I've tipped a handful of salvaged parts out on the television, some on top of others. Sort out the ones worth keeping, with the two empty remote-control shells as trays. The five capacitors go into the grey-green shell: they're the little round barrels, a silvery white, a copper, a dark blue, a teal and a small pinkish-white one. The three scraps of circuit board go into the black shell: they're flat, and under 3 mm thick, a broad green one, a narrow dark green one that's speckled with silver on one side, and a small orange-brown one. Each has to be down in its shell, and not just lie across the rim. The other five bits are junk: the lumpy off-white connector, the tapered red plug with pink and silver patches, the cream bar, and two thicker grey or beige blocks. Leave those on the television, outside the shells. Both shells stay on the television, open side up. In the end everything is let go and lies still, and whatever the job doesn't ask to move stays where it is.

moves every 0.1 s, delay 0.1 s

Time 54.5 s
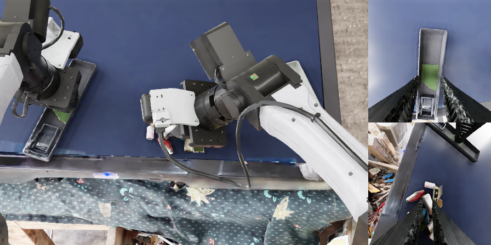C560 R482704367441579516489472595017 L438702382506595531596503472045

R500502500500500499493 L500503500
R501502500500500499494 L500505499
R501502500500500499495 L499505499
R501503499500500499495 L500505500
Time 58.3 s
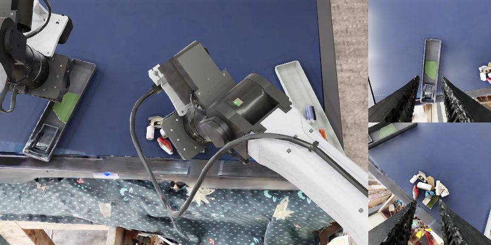C560 R490695363476587543584496554046 L437689381507591540596505473045

R499489507500514506500
R498486508502508505500
R498484508503506505500
R497484507504504504500
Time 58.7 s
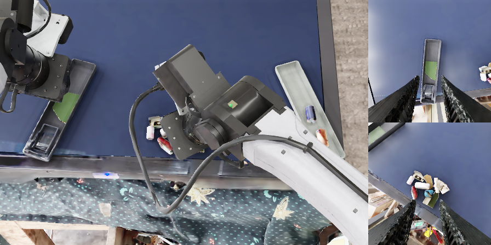C560 R490696363478588543589499546046 L437690381507591540596505473045

R497484507504503504500
R497486506503502504500
R498490505503501503500
R499494503
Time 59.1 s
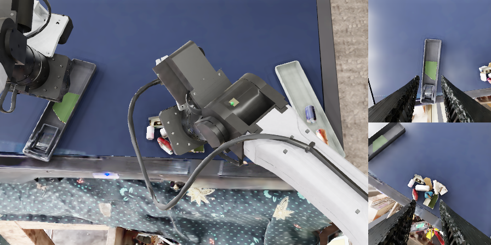C560 R490693364477586545590501544046 L437690381507591540596505473045

R499496503
R499496502
R499496502
R499496502
R499496502
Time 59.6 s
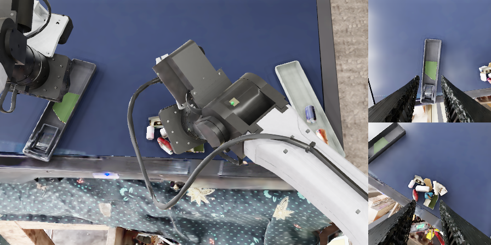C560 R489693364477586546590501544046 L437690381507591540596505473045

R500497501
R501498500
R501498500
R502499499
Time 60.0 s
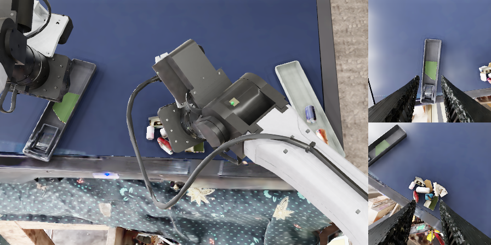C560 R489693365476585547590501544046 L437690381507591540596505473045

R502499499
R502498499
R501496500
R501495499
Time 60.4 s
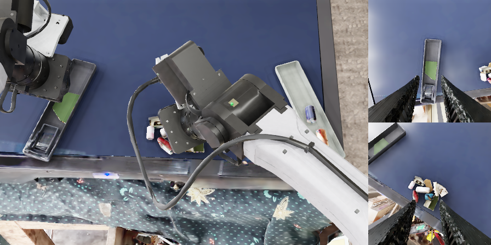C560 R489694365477585546590501544046 L437690381507591540596505473045

R500496499
R500506500498502499495
R500514501497504497495
R500517502496504497493
R500523501495504496500
R500532500494503495500
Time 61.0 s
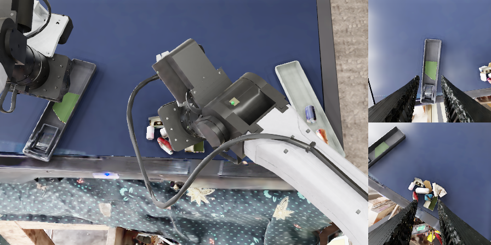C560 R489692365477585548591501542039 L437690381507591540596505473045

R500540499492503493500
R500540498492502493500
R500538498492502494500
R501533497493501494500
